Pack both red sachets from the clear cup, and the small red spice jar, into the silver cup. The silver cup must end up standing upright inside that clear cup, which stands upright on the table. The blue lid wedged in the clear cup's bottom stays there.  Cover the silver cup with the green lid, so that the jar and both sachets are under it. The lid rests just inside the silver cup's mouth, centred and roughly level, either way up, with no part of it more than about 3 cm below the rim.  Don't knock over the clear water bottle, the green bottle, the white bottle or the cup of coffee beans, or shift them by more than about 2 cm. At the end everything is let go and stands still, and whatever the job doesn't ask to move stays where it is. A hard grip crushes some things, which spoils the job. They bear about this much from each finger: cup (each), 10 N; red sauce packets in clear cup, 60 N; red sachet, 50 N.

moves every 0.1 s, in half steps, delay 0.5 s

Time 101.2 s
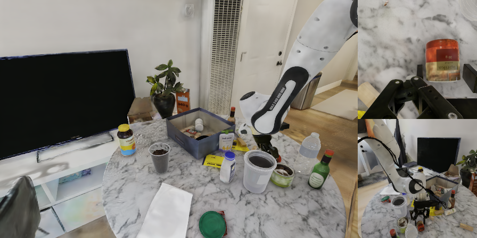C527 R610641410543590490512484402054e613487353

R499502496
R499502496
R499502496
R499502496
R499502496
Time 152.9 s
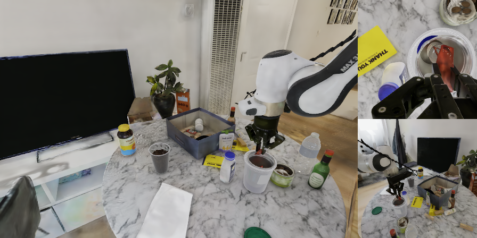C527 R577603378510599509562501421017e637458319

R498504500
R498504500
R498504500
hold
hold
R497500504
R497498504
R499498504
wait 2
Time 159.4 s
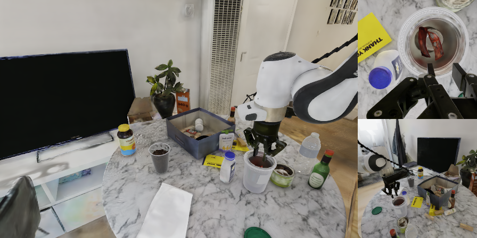C527 R572604369509599509562502422035e637458316

R462540412493508507515
R463546414493508505506
R463556416493506505500
R463562418493506505500
R464566422493506505500
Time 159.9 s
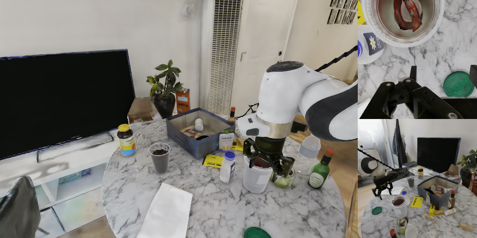C527 R567607352508599507561501420078e635458314

R464574428492506503500
R467578434492506503500
R468578442494506503500
R471564459496504502500
R470560472
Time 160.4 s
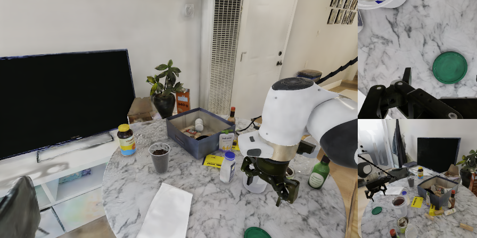C527 R562614337504600505558502419088e630460314

R471554482496504501500
R474552485
R476548489
R479544491498504502500
R479540491
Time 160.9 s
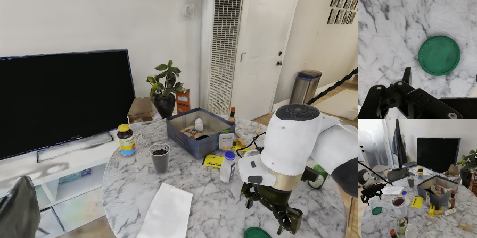C527 R559625325502600502557501418088e619465317

R481536492
R481534492
R481532494
R481532494
R484526498
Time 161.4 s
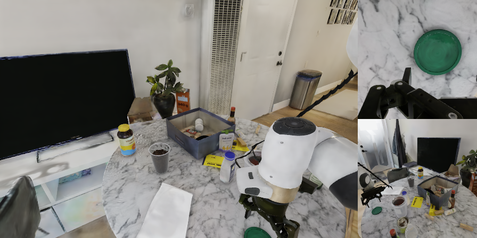C527 R558631322501600501555500417088e612469319

R484522500
R486518502
R486516502
R486514502
R486514502
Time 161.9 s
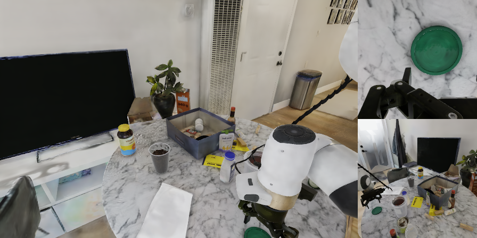C527 R557635320500600500555500417088e609471319

R488514502
R492512501
R496508501
hold
hold
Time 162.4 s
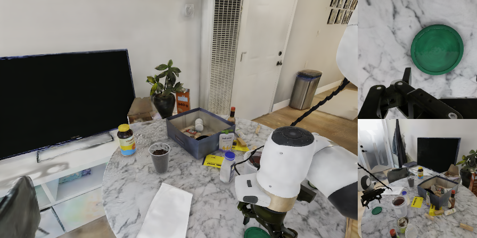C527 R556636320500600500555500416088e608472319

R502496500
R502496500
R502496500
R502496500
R502496500
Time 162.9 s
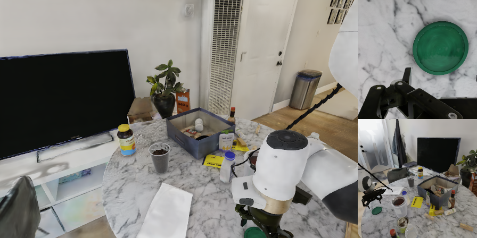C527 R555638320501600500555500416088e605474319

R502496500
R502496500
R502496502
R502510502
R502524500
R504524499
R503534496
R501538496
R500538498
R496538501
R494536501
R494534501
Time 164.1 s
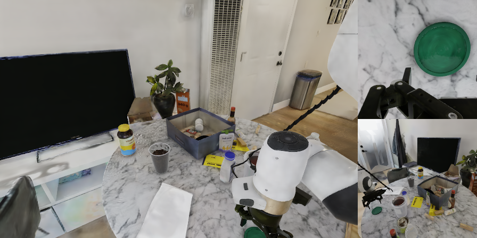C527 R555639321500600501555501416088e604474319

R494534501
R494532499
R494530499
R494524499
R494520501
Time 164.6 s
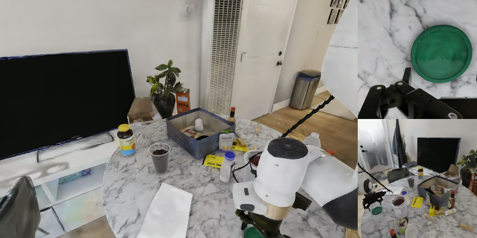C527 R556643320500600501555501416088e601477319

R494516501
R496514501
R496512501
R496512501
R496512501
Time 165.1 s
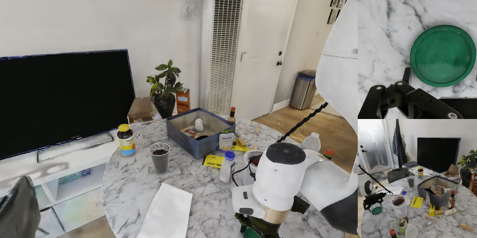C527 R556646320500600501555500416088e598480318

R498510500
R498506500
hold
hold
hold
hold
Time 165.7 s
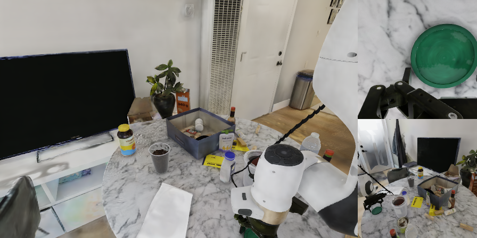C527 R555647320500600501555500416088e597481319

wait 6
R502496500498500500460
R502496500498500500460
R502496500498500500460
R502500500500500500460
R506502499500500500460
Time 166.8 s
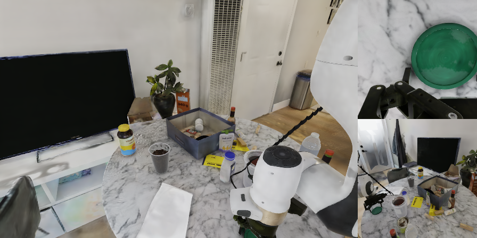C527 R555648320500600500555500416088e596482319

R506502497500500500460
R504502498500500500460
hold
hold
hold
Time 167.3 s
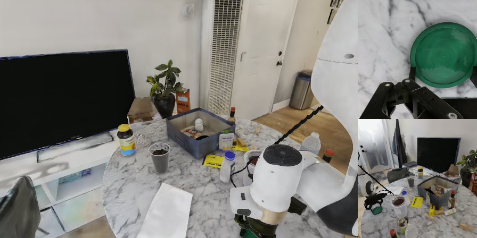C527 R555647320500600500554500416075e597481319

hold
R500476500
R500452500
R503406508500512500490
R508366515500526498490
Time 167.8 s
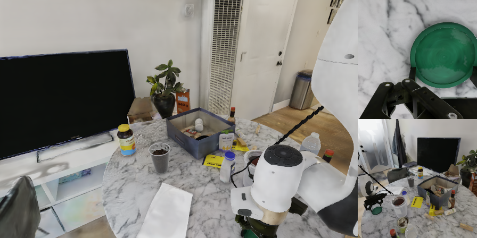C527 R555648320500600500554500416075e597481319

R517342540499536496490
R528332559501542496490
R541342581501540496490
R550358594501540496490
R550390592499534496490
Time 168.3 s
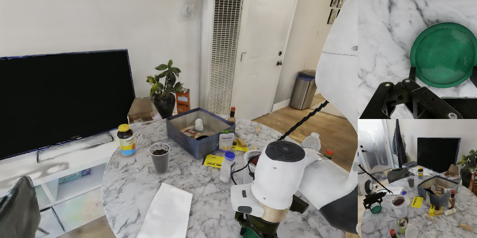C527 R554643320499600499552500415075e601478319

R547416585499528496490
R540434576498524496490
R531456550498516496490
R527464553496516497490
R528466561496518497490
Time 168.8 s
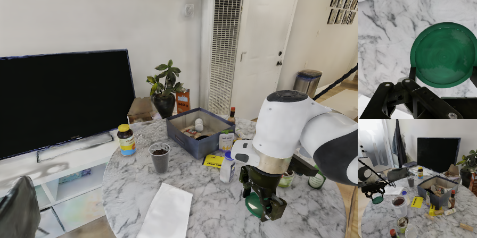C527 R555617333498600501526501404075e624462317

R528466575496522497490
R520468562496516499490
R516472564494518499490
R517476568494520499490
R518478574494520497490
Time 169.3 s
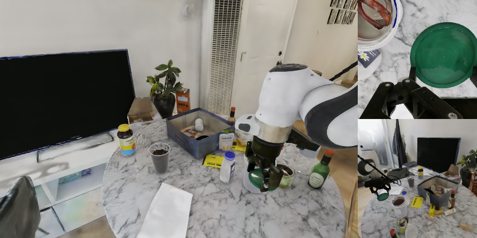C527 R561607348499600502510502401075e634458314

R514482563494516497490
R509490553494514497490
R506500544494512499490
R503506540494512499490
R503508536494512497490
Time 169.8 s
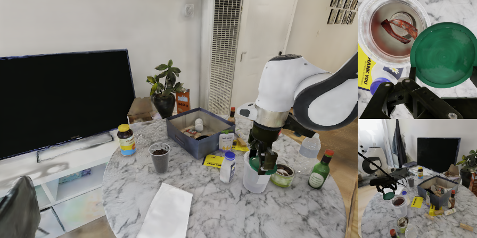C527 R565604361499600503496503400075e637458315

R500508530494510499490
R497506525494508499490
R497504521494508499490
R495504521494508499490
R495504521494508499490
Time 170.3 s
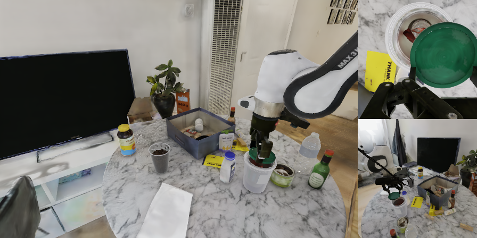C527 R569603372499600503487503401075e637458317

R495504521494508499490
R494504513494508499490
R493502507494506499490
R492500503494504499490
R492500501494504499490
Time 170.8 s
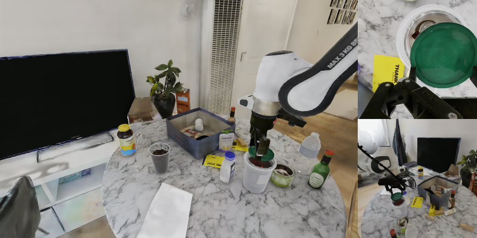C527 R570604376500600503483503402075e636459320

R492498501494502499490
R494498501494502499490
R494500501
R496500501
hold
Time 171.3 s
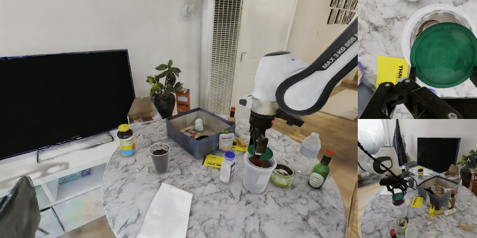C527 R570604378500600502481502402075e635460321

hold
hold
hold
hold
hold
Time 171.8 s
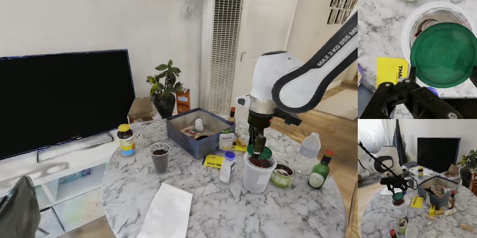C527 R569604379500600500478500402075e634460322

hold
hold
R509508495502500502490
R515516494504500501490
R521522493506500503490
